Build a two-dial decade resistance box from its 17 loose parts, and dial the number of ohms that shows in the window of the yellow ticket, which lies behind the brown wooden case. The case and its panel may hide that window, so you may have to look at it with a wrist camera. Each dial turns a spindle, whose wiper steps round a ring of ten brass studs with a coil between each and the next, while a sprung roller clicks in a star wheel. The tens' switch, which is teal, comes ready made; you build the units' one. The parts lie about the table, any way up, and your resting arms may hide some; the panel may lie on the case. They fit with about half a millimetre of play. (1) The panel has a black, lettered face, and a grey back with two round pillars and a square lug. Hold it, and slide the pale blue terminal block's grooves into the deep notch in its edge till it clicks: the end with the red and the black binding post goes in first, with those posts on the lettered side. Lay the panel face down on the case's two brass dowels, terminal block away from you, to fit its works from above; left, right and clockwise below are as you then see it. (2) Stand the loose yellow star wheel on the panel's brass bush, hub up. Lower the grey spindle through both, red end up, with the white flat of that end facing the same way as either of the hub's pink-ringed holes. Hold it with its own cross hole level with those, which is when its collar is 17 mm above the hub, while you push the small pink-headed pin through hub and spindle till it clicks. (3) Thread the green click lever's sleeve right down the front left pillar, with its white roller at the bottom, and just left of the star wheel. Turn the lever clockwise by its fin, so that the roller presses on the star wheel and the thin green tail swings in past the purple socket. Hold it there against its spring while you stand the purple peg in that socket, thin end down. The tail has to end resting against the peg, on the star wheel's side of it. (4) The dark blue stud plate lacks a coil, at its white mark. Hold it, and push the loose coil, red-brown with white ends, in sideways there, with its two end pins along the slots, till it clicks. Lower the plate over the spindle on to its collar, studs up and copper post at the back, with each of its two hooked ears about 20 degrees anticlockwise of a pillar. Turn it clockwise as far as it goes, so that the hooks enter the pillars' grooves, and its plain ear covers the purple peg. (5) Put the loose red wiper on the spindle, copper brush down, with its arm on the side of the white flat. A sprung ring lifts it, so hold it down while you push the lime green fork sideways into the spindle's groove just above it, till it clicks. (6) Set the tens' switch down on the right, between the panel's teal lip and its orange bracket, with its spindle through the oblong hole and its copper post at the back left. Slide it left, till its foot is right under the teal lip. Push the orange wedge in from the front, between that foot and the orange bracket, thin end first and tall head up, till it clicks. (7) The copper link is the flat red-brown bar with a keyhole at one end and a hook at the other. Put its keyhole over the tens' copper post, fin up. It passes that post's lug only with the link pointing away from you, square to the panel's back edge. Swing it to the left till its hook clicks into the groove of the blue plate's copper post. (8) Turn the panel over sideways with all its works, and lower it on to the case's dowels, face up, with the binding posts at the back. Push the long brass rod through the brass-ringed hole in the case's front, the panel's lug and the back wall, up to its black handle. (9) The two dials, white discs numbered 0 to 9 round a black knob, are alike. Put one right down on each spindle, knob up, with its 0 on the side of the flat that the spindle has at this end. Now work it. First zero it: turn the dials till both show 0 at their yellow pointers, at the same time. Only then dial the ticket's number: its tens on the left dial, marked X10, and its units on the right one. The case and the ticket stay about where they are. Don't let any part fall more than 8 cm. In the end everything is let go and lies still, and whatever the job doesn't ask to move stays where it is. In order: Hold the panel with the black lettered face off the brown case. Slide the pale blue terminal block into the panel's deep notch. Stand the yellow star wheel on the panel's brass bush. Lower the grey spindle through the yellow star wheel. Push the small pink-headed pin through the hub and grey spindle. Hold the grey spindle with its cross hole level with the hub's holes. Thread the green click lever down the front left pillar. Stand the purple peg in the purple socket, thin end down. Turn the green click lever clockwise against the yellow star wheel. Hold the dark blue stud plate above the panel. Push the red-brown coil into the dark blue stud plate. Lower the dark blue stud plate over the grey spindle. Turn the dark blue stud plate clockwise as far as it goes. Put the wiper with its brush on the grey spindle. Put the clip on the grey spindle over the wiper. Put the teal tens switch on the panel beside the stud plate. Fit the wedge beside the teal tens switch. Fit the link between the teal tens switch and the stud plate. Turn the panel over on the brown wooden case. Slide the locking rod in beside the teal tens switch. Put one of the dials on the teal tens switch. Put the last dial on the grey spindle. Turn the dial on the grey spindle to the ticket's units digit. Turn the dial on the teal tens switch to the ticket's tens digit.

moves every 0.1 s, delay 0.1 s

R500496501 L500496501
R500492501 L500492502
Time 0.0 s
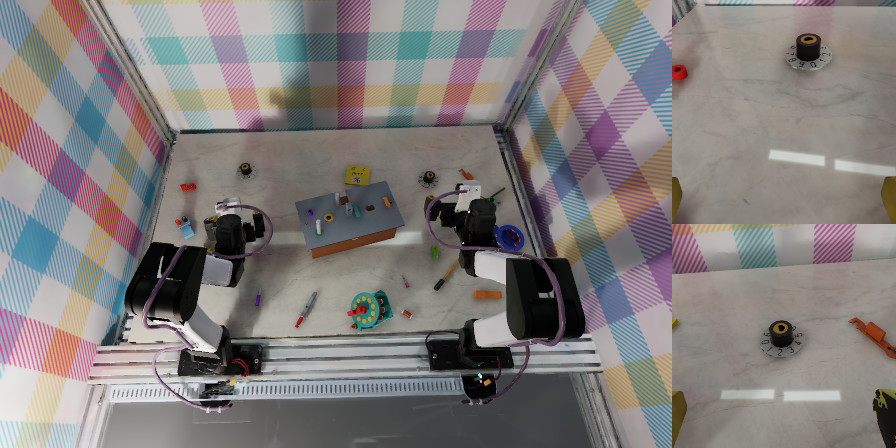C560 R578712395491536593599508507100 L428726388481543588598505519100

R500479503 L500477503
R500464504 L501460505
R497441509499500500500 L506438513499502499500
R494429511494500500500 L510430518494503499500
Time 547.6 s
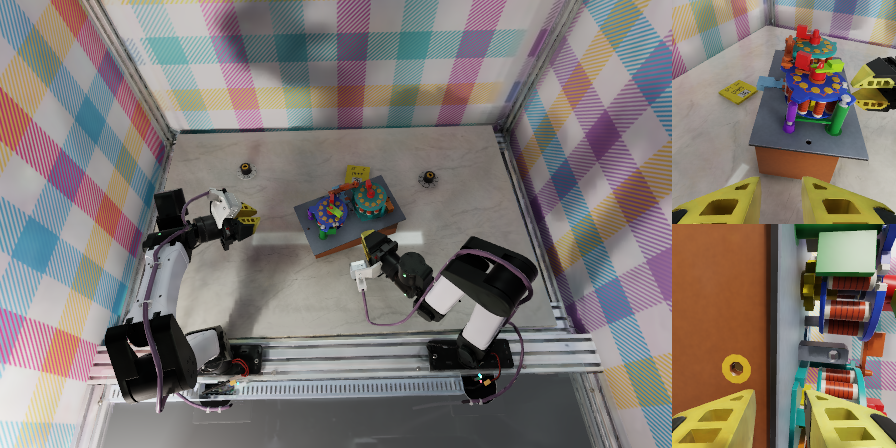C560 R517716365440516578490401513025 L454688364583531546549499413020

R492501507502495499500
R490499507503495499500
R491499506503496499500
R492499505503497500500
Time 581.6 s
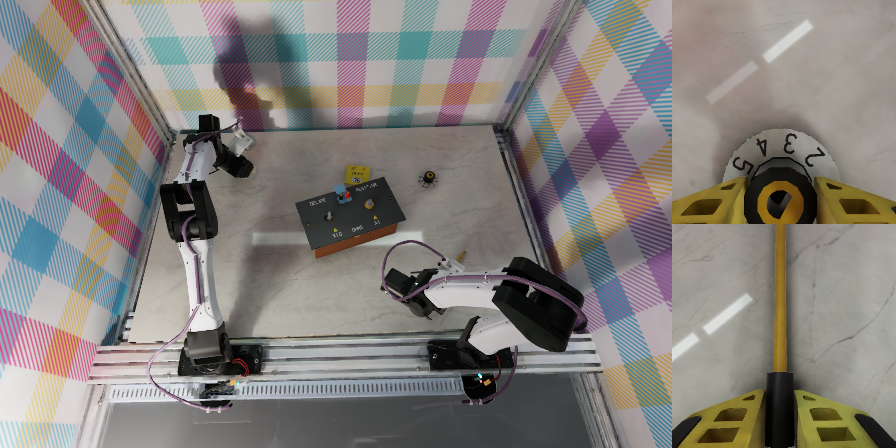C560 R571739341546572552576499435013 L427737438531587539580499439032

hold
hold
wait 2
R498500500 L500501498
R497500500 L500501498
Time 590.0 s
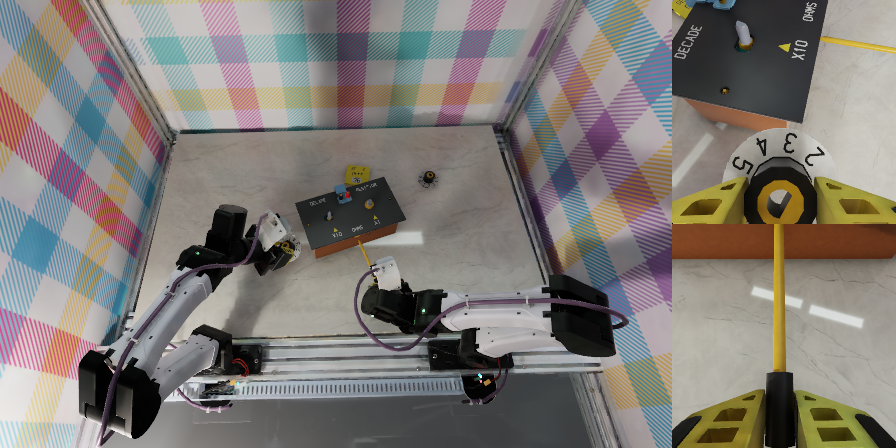C560 R527724336476570567594500534014 L471702351562566541555500417032

R497499508
R494498508
R491497508
R489494508501499504490
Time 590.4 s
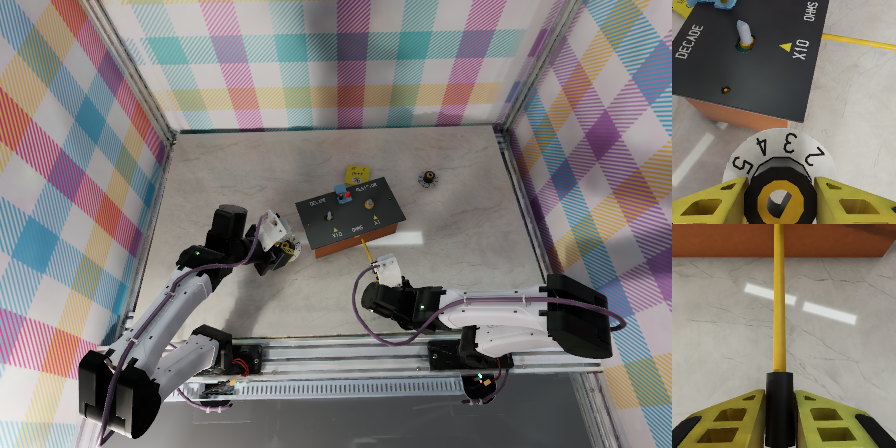C560 R529725339479572567594497533014 L471702351562567541555500417032

R488493508501498504490
R487492508501498505490
R486492509501498504490
R486492509501498504490
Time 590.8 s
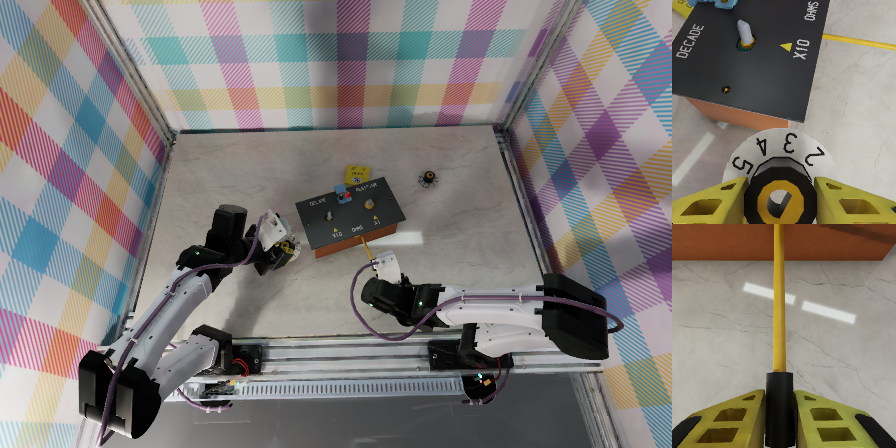C560 R528726340480572566594497533014 L471703351562567542555500417032

R486491508501498505490
R485488507502499506490
R485487507502499506490
R485487507502499506490
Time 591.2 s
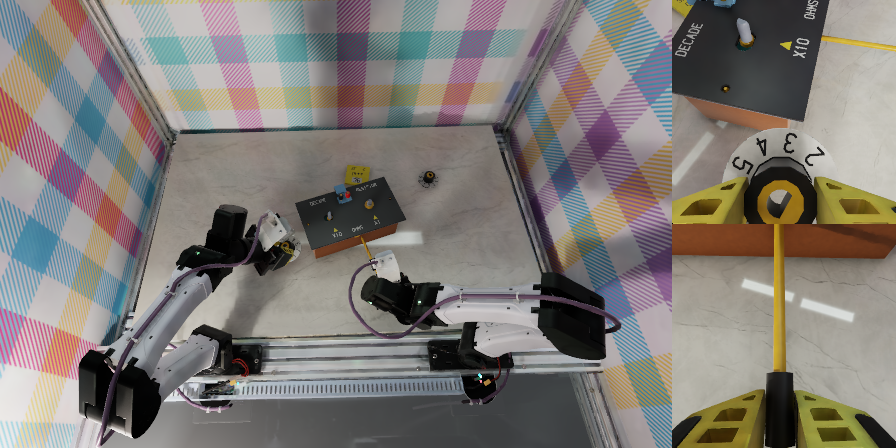C560 R529727341480573565594495534014 L471703351562567541555500417032

R485487507502499506490
R485487507503499507490
R485487507502499506490
R485487507502499506490
R485487507503499506490
R485487507503499506490
R485487507503499506490
R485487507503499507490
R485487507502499506490
R500500500500500500490
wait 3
R500500496
R501500492500499500490
R498498489500499502490
R497496488501500504490
R497494488502500505490
R498492490502501505490
R501493493503502504490
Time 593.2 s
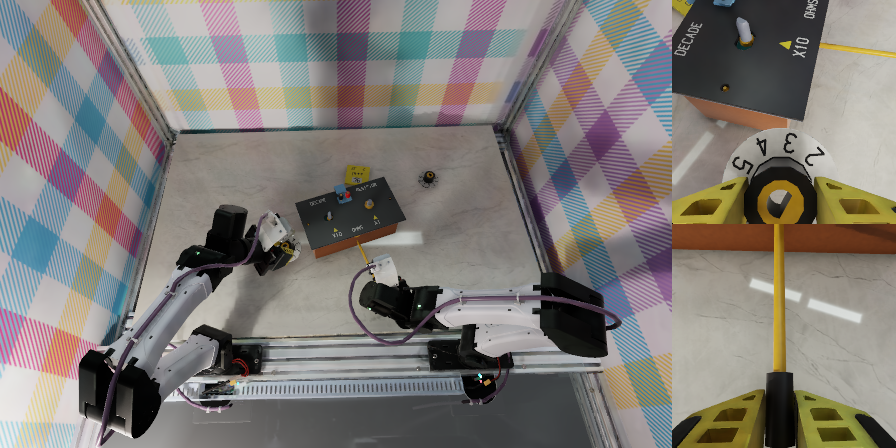C560 R526726337475572564593500537014 L471703351562567541555500417032

R504493499503503502490
R506493504503504501490
R506493506502504500490
R505492507502503500490
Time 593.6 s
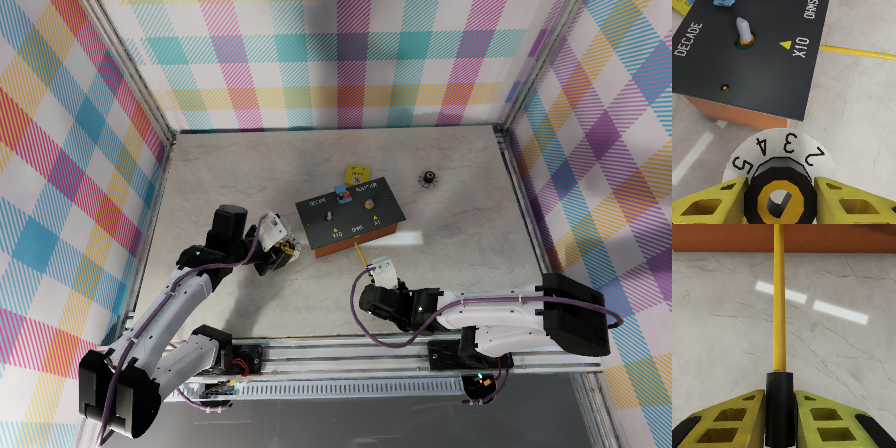C560 R525726337474572564593501536014 L471703351562567541555500417032

R503492507502503501490
R501492506502502501490
R500492504
R499492502
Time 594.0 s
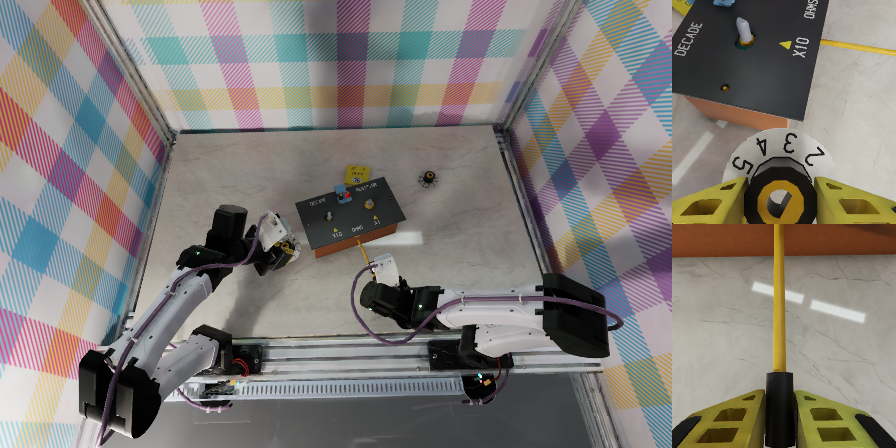C560 R526726338476572565594501534014 L471703351562567541555500417032

R498492502
R498492501
R498492501
R498492501
R498492502
R499494501
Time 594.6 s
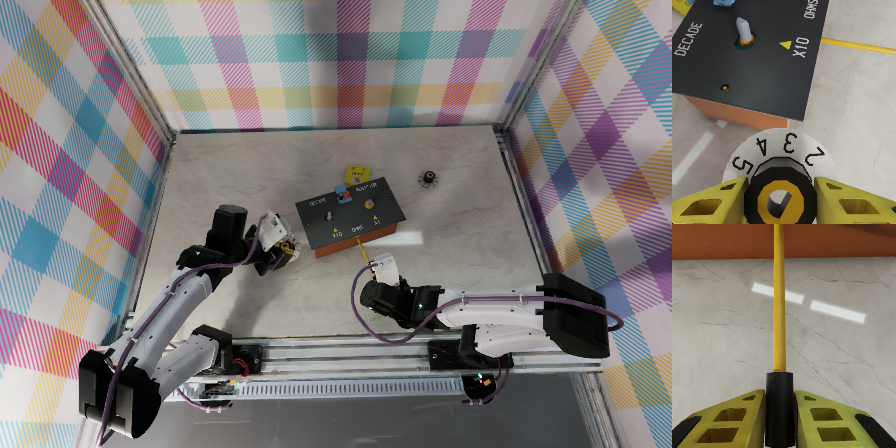C560 R526725338475572565594501534014 L471703351562567541555500417032

R501497501
R503500500
R503500501
hold
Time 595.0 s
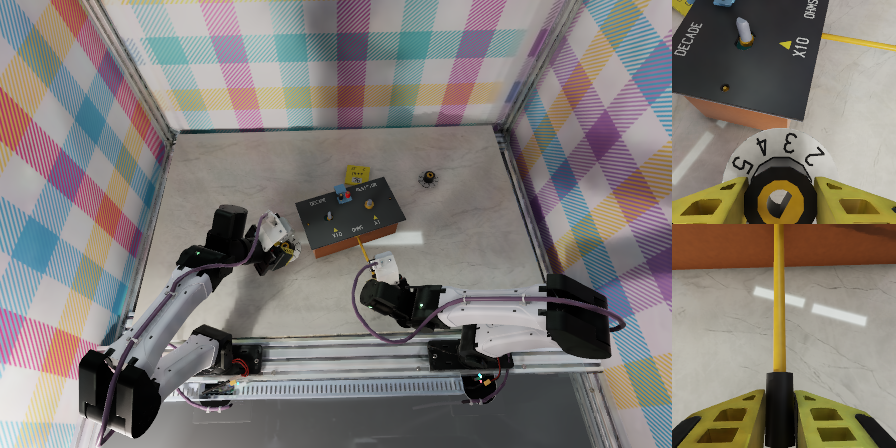C560 R526724339475571566594502533014 L471703351562567541555500417032

hold
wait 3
R498500499501499500490
R497499498501498501490
R498499500
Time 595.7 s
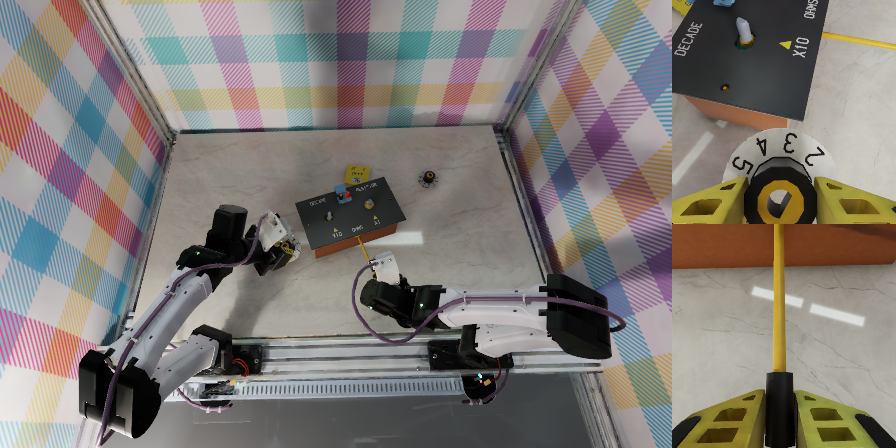C560 R526724339476571567594501533014 L471703351562567541555500417032

R498500501
R498501501
R498502502
R497502502
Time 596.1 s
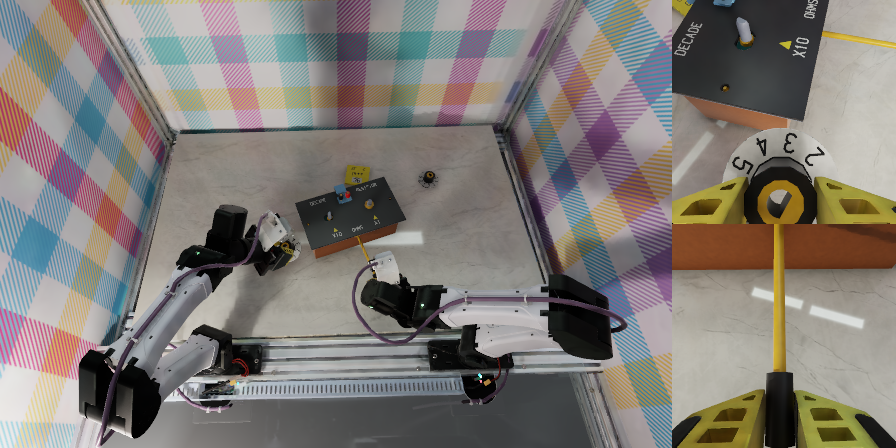C560 R526723339475570567594500535014 L471703351562567541555500417032

R496502503500500502490
R496502503
R495501502
R495501502
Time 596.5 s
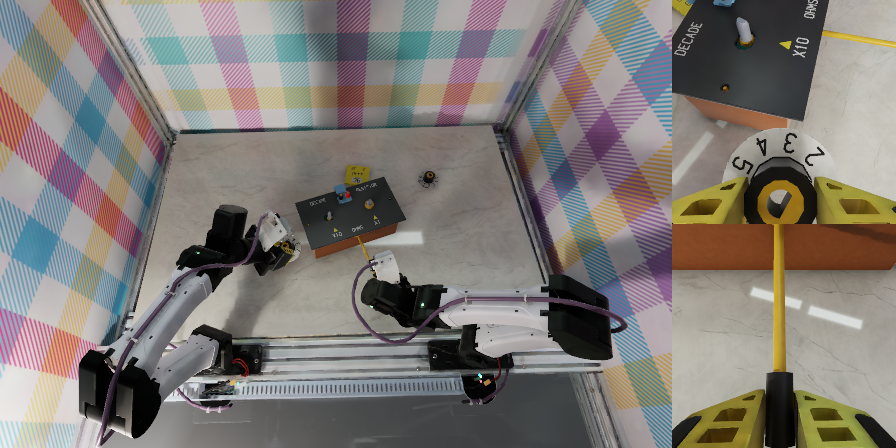C560 R526723339476570567594499535014 L471703351562567541555500417032

R495502502
R495502502
R495502501
R495502500
R496503500
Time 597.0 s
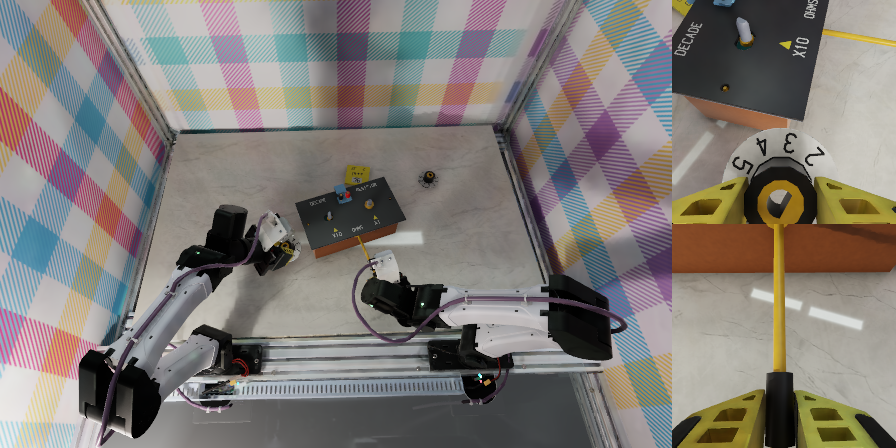C560 R526723340476570567594500534014 L471703351562567541555500417032

R496502500
R496502500
R496502500
R496502500
R496502500
R496503498
R496503497
R496503498498500502490
R497503499
R497503500
R497503500
R497503500
R497503500
R496503500
R497503500
R497502499
R499501497
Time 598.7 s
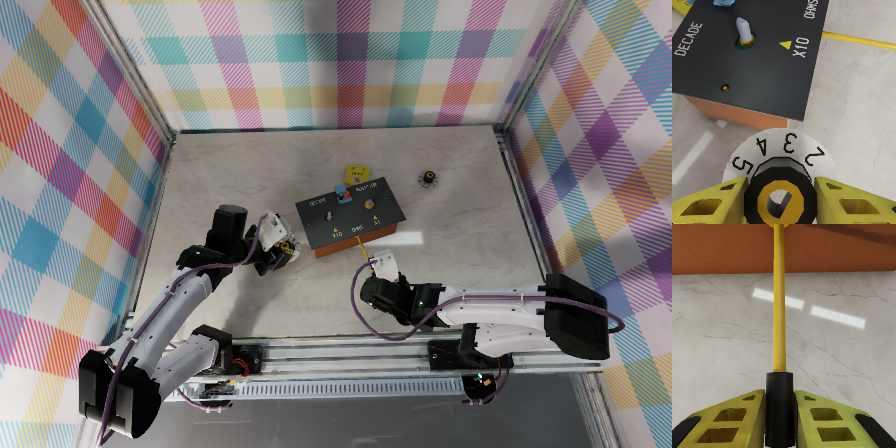C560 R525724340475570567594501534014 L471703351562567541555500417032

R500501497
R501501498
R501501498
R501501498
R501501498
R502501499
R502501500
